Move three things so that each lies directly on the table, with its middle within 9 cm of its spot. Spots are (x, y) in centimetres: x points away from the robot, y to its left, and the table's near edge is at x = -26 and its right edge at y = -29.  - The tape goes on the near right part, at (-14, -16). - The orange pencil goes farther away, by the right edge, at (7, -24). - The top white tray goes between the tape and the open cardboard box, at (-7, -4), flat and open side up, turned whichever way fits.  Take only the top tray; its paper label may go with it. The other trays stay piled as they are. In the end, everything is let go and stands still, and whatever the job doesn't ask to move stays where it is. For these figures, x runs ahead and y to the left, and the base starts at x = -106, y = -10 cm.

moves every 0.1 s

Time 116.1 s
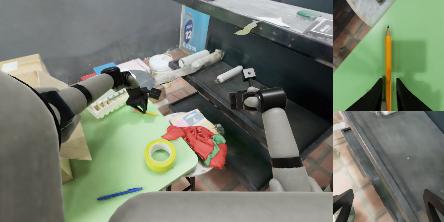C547 R581615381513564576598478501089e576602268 L476637380526596494475500403017e445554300

L497503499
L497502500
hold
hold
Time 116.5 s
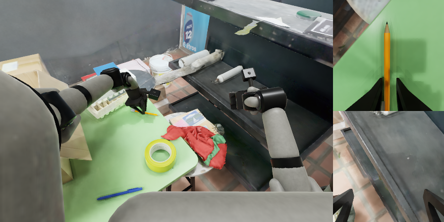C547 R581615381513564576598478501089e576602268 L475637380526596493476500403017e445554300

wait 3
L500488500
L500476500
L498456501
L493439504
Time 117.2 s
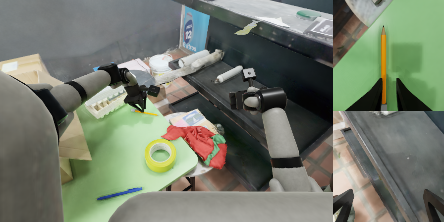C547 R581615381513564576598478501089e576602268 L474629379527596492476499403017e442551298

L486444506506508508500
L481459504510516514500
L480471502510520517500
L477473502510520516500
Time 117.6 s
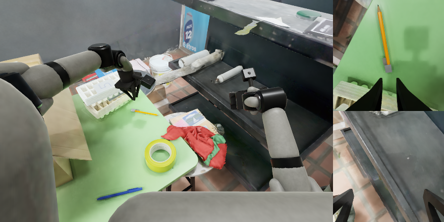C547 R581615381513564576598478501089e576602268 L465616380508600499458503409017e436541296

L472474503510520517500
L472471505511520516500
L474475504511520516500
L473478503511520516500
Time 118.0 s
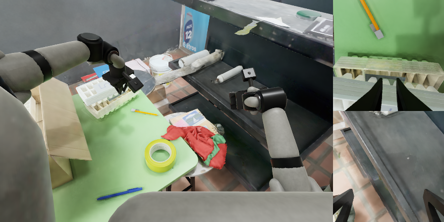C547 R581615381513564576598478501089e576602268 L452608382487598514435502424017e432534292

L464481503508515512500
L456481504506511508500
L446487505503505504500
L437492505
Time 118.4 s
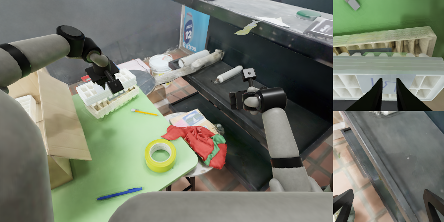C547 R581615381513564576598478501089e576602268 L435603384480595523424500435017e429530289

L448497503
L466500501
L485503499
L499502500
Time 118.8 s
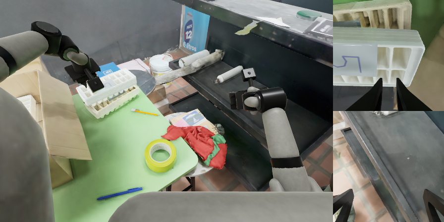C547 R581615381513564576598478501089e576602268 L421602384479595523426499433017e429530290

L504500501
L503499501
L502499501
L502499501
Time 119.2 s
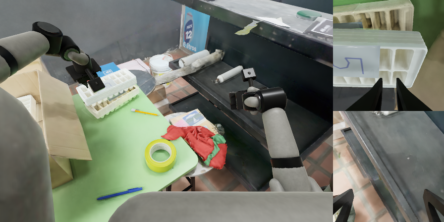C547 R581615381513564576598478501089e576602268 L421603384479595523425500433017e429531290

hold
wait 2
L500506497500502500500
L500514493500503500500
L500518493
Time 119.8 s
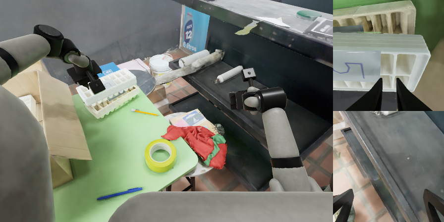C547 R581615381513564576598478501089e576602268 L422606383480595523424500435017e429532290

L501518494
L503514499
L504514501
L504509500
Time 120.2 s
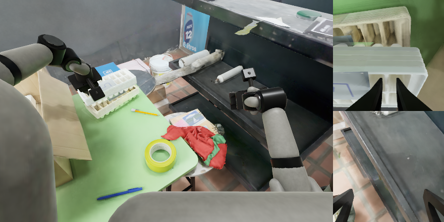C547 R581615381513564576598478501089e576602268 L420611382480595523424499435017e428534289

L503504501
L502499501500500500483
L502499501500501500483
L501499501500500500492
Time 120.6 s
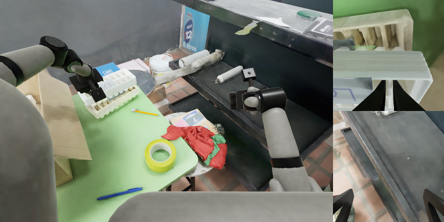C547 R581615381513564576598478501089e576602268 L421612382480595523423499436009e429534290

L501499501500500501492
L501499501500500500492
L501497500
L501495500
L500491500
L500489499
L501482500
L501478501
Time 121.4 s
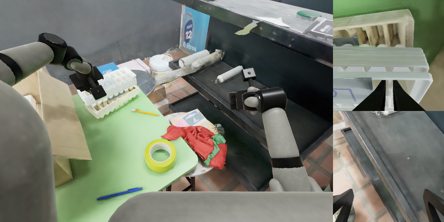C547 R581615381513564576598478501089e576602268 L422609382481596522424500435009e429533289

L500472501
L502469500
L503478501
L504488501
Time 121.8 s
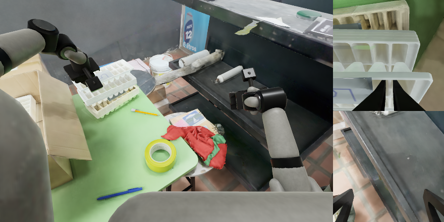C547 R581615381513564576598478501089e576602268 L421601383480595523424500435009e428529289

L504496500
L504498499
L504498499
L504498499
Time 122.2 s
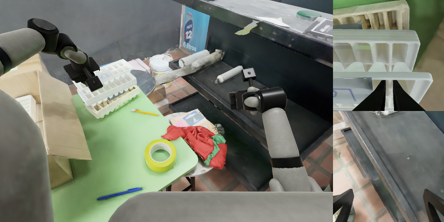C547 R581615381513564576598478501089e576602268 L421600383480595523424500435009e428529288

L503498499
L502499499
hold
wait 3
L504500494500497500492
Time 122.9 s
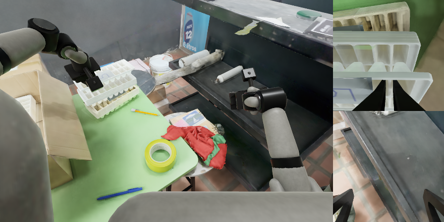C547 R581615381513564576598478501089e576602268 L423601382481596522423500436009e427528287

L508500488500494500492
L514497476501487501492
L517493467502482501492
L523492456501478501492
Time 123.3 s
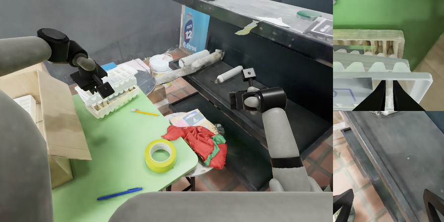C547 R581615381513564576598478501089e576602268 L431602370477596518437499422009e423524279

L524492452501474501492
L529493450501474501492
L530493450502474501492
L531494450502475501492
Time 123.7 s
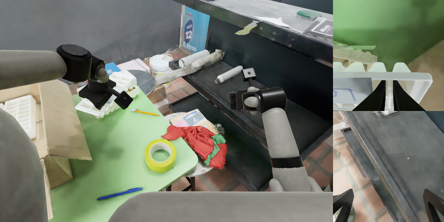C547 R581615381513564576598478501089e576602268 L443601349470595508469498405009e420517271

L531494450501475500492
L532494451501474500492
L533495451501474500492
L535499453501476500492
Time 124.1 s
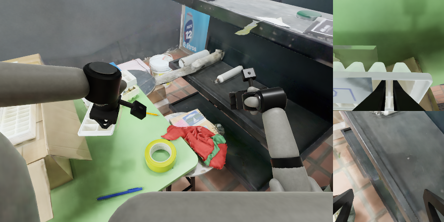C547 R581615381513564576598478501089e576602268 L453600330469595497503498400009e421516270

L536502455501477500492
L527513466501483500492
L521525476501489500492
L510537489501495501492
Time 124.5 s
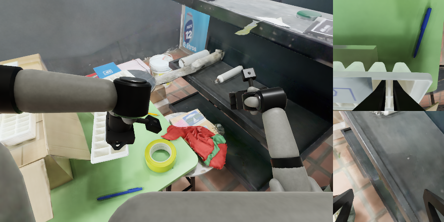C547 R581615381513564576598478501089e576602268 L465607313472595489526496404009e425521279

L504544498502495502492e509526522
L500550504502496502492
L499553500
L496545502
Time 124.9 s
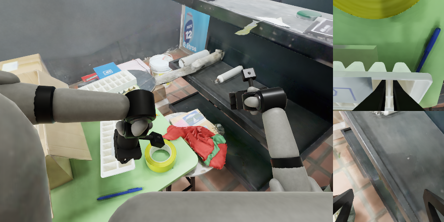C547 R581615381513564576598478501089e576602268 L466624312471595488529497404009e428533285

L496539506
L496528506
L496520506e506505506
L496509507e505497505
